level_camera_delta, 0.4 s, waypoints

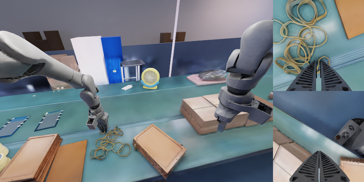R 369 426 350, 18 97 14, -74 22 -64, 0. L -250 614 530, 2 99 12, -99 0 16, 12. Base. Camera 632, -2 50 87, 100 4 0

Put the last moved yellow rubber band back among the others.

R500500500500500500500 L499500502500500500501 B500500500
